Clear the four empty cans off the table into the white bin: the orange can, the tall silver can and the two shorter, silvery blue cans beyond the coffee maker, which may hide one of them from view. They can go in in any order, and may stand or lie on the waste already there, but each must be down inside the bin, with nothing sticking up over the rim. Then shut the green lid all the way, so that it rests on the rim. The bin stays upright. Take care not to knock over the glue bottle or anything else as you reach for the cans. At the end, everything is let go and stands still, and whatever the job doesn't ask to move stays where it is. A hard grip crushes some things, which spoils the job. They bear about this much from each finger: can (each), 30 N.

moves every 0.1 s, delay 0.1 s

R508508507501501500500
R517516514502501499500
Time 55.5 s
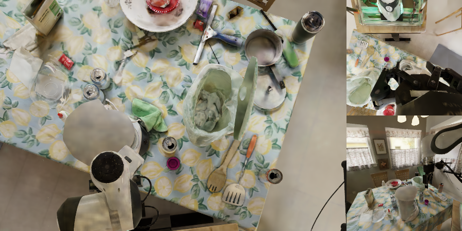C582 R458786239492598484401491491088e494696136

R533530527506503498500
R546541536508503497500
R555550542511504497500
R558555543512505496500
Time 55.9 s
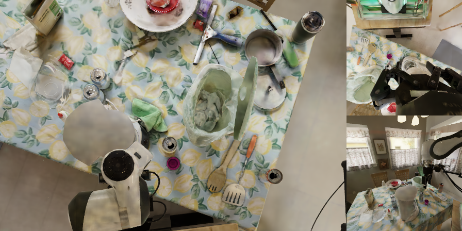C582 R466794246493599491400493494088e493695139

R557557544514505496500
R555557544515505495500
R551559545515505496500
R549560545514505496500
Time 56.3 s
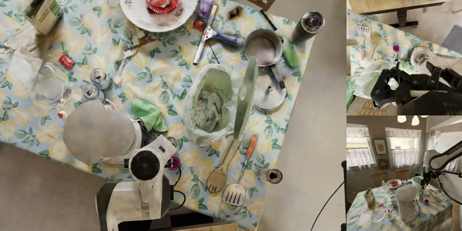C582 R482810259497600507400497500088e492693149

R544563543512504496500
R539566542511504497500
R528560533508502497500
R520554524505501498500
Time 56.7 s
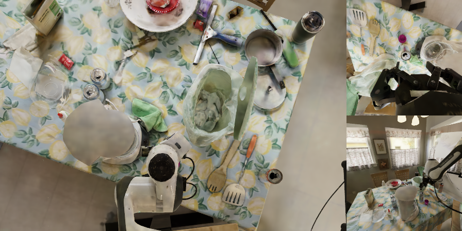C582 R494828271500598521400499506088e492693166

R512535516503500498500
R508517513
R506504511
R506498510
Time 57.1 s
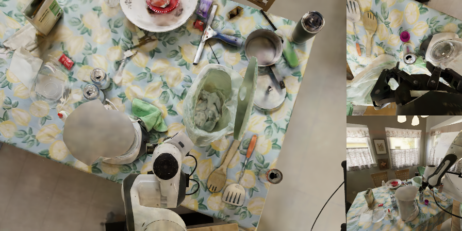C582 R496839274501597523400500506088e493695181

R506497508
R506497506
R505498505
R503500503
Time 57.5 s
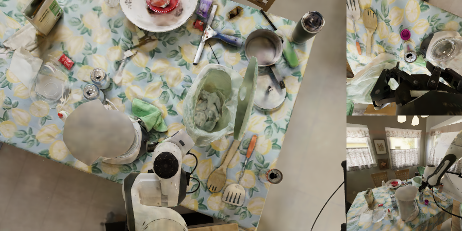C582 R497839275502597524400500506088e493695181

R501501502
hold
hold
hold
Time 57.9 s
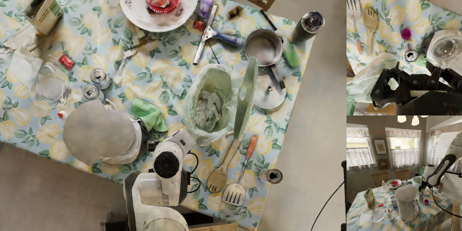C582 R498839276502597524400501507088e493695182

hold
hold
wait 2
R499509501
R499519502501500501500
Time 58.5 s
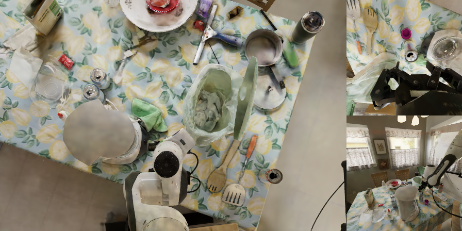C582 R498839276502597524400501507088e493696183

R499530502
R499539500
R499537500
R500532500
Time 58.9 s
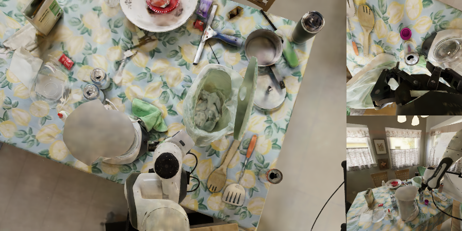C582 R497846276502597525400500506088e494698189

R501521502
R501511503
R501504503500501500469
R501500502500501500469
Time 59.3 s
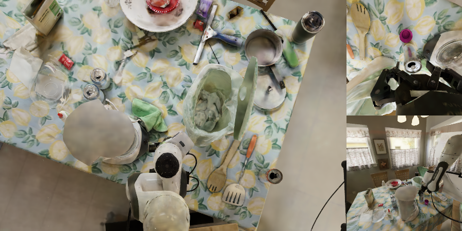C582 R497853276501597525400500506087e494701197

R500498501500501500470
R500498500500501500480
R499499500500500500489
R499499499
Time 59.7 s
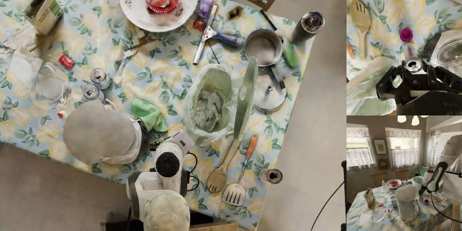C582 R498853277501597525400500507058e494702197

R499499499
hold
hold
hold
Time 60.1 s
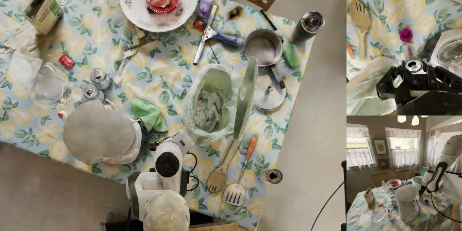C582 R497853277501597525400500507057e494702197

hold
hold
hold
R500498497
R500498496499500499500
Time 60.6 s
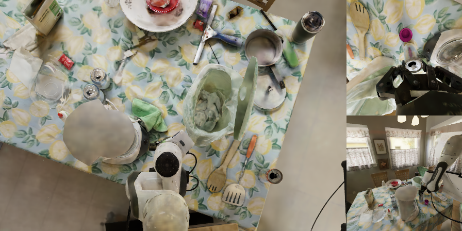C582 R497853277501597525400499507057e494702197

R500481496497507500500
R500465497496514502500
R498446499495524503500
R498431501494532504500
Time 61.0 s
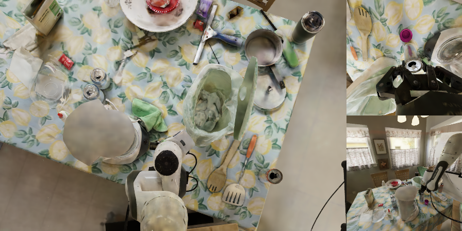C582 R498848277503598522402499517057e492699192

R498444499496525503500
R500463496497515501500
R502484493498508500500
R503497492497504499500
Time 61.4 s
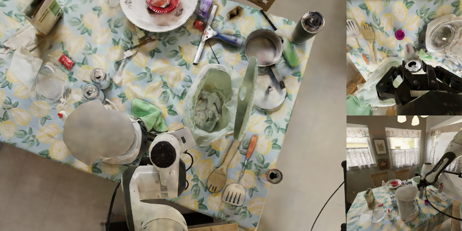C582 R497834279504598520406496535057e493695181

R503502493497503499500
R502502493498502499500
R502501495
R501500497
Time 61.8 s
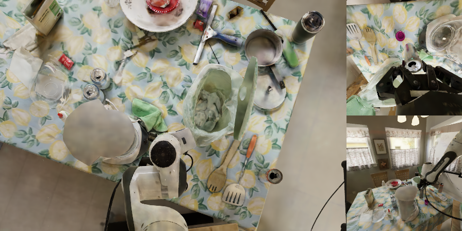C582 R497834277504598518407497538057e493695180

R501499498
hold
hold
hold
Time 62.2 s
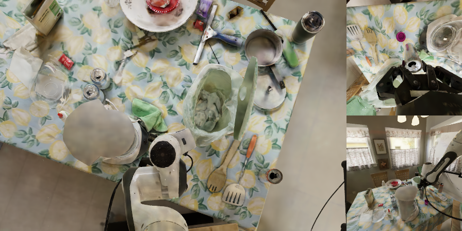C582 R498835277505598517408498538057e493695179

hold
hold
hold
hold
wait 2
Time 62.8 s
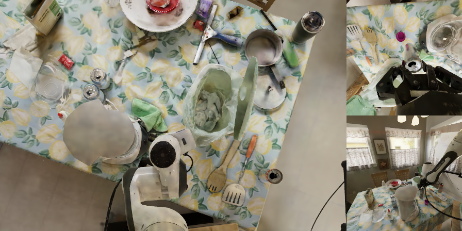C582 R498834277505598518408498538057e493695179

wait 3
R501487502499508500500
R501474503497517501500
R502456507496529501500
R503443511496537501500
R503437515496542500500
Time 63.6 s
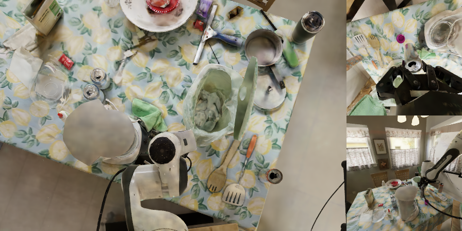C582 R499828276507599513416499555057e494694175

R504437516496545499500
R507441518496546498500
R510446520496546497500
R515451523496547496500
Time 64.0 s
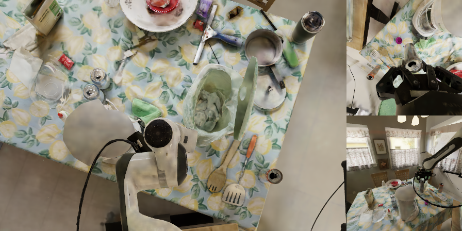C582 R500808279511599505449502586057e494693167

R519454526497547495500
R525460532497547494500
R530466537497546493500
R538476544497546492500
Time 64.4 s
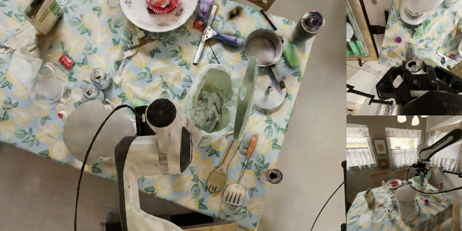C582 R507792282515599497495504600057e494693169

R544485549497546491500
R552498553497544490500
R557508556498543490500
R549521551498535492500
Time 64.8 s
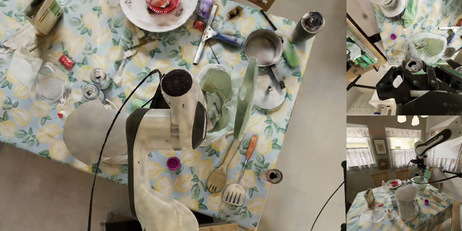C582 R522783290521597488541503591057e494695181

R538529545498527493500
R520526534498516496500
R507519526498508498500
R499511519499503500500
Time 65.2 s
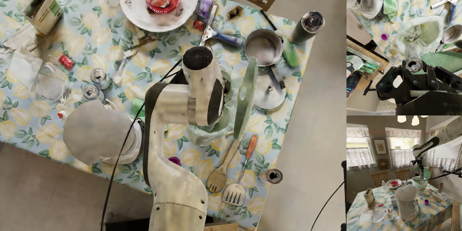C582 R534788298523595481564500577057e496701195

R496506515
R496506513
R495507512
R495508511
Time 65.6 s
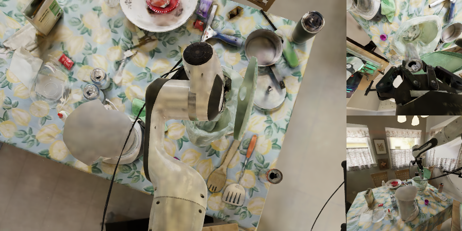C582 R535788300524595480565500576057e496702198

R495508509
R495506506
R496503503
R498500500
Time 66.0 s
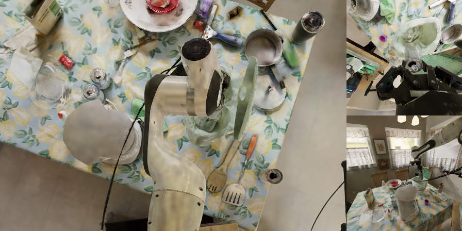C582 R534791303523595479565500576057e496704200

R500498499
R500497498
R500498498
R499499497
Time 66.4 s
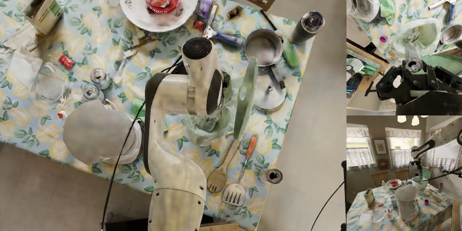C582 R534791303523595479566501575057e496704201

R499499497
R499499497
R499499497
R499499497
R500499497
R500500497
R500501497
R500501498
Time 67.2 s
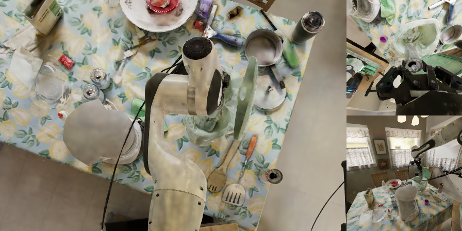C582 R534790303522595480566501575057e496704201

hold
hold
hold
hold
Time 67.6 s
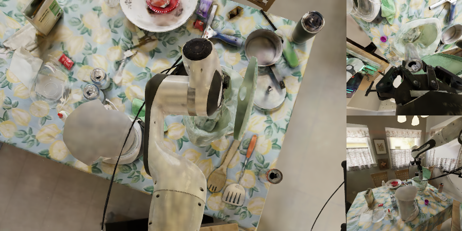C582 R534791302522595479566501575057e496704200

hold
R502514503500499499500
R504527504
R507547502500499498500
R511562501499499497500
R515571499
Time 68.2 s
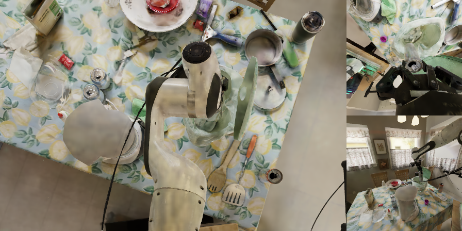C582 R534797301522595479565502576057e496704201

R518574498500500497500
R519570498501501497500
R519565498501501496500
R518558498501501496500
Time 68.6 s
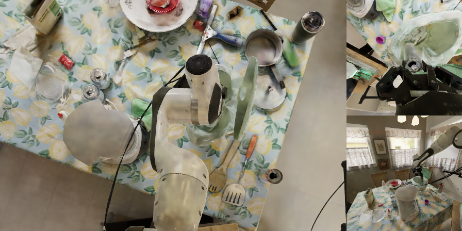C582 R536818299521595477564504577057e497707206

R516555499502501496500
R515550501502501496500
R514547502502501496500
R513539503501501496500
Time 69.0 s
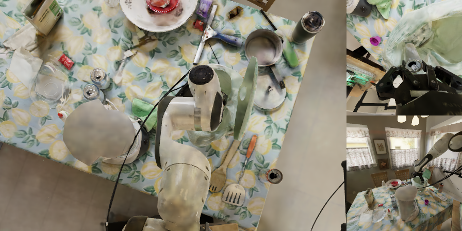C582 R539834296521595477564504576057e498711210

R512533505501501496500
R510522504501501496500
R509514504500501497500
R508508504500501497500
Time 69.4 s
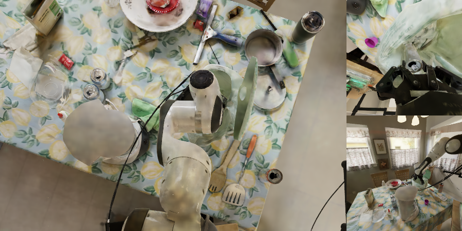C582 R539842295521595477565504576057e499713213

R508505504500501497500
R508505504500501497500
R508505504500501497500
R508505504500501497500
R507505504500500497500
R506504505
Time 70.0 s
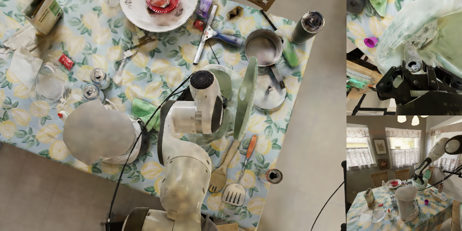C582 R540843295522595477565504576057e499714214

R504503505
R502501505
R500499504
R499498503
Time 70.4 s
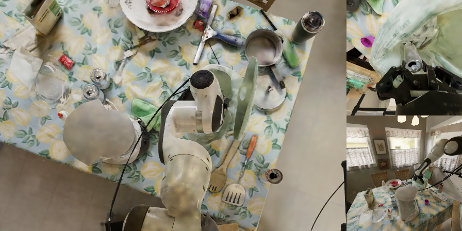C582 R542844296524594477565503576057e499715215

R499498501
hold
hold
hold
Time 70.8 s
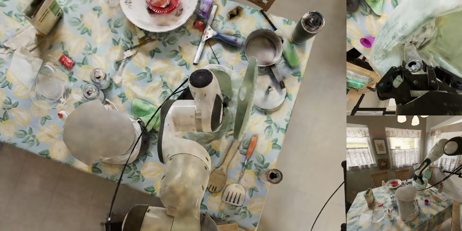C582 R542844297524594477565502576057e499715215

hold
R499500499500500500508
R499500499500500500508
R499500499500500500506
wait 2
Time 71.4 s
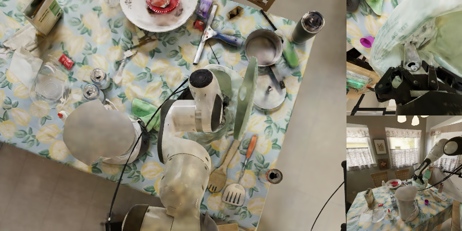C582 R542844297524594477565502576065e498715215

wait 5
R499486500
R498472501
R493448494501495500500
R488428486500491499500
R480424461499481499524
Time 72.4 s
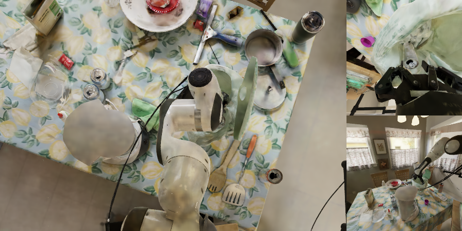C582 R541838298526594479563500577065e498712212

R474429438498474499524
R479449414497468498522
R485466399497464497513
R503486396498463497505
